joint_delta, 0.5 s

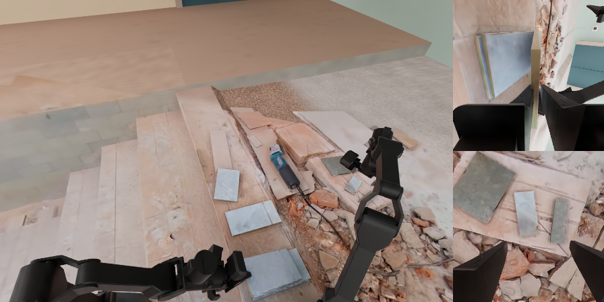R joints -26 131 123 -63 6 19, 461 -551 113, 24 -24 -94, -72 -69 -1, 69. L joints -73 88 33 26 4 -92, 105 -93 98, 19 -86 -48, 17 -45 88, 6. Camera -84 -51 828, 69 3 -73, 4 -100 -1

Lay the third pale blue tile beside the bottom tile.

R500500500500500500501 L501439559380501500494
